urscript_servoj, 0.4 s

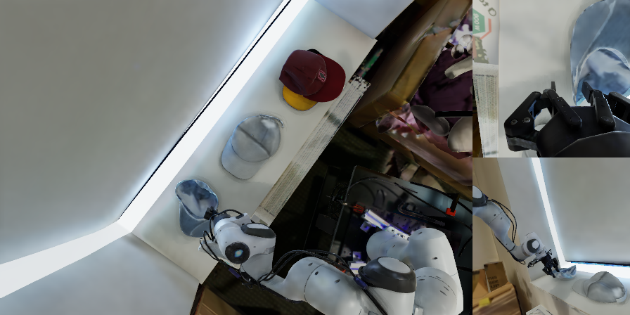R joints 30 36 -22 -113 0 160 107, 678 64 66, 27 -18 -95, 96 -7 29, 51. Camera 643 -69 1347, 3 -7 -100, -95 -31 0
servoj([0.5186, 0.6353, -0.3892, -1.9671, 0.0032, 2.7976, 1.8631])
rq_move(106)

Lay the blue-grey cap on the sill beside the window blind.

servoj([0.7048, 0.3097, -0.5365, -2.2053, -0.1377, 2.6980, 1.9693])
rq_move(0)
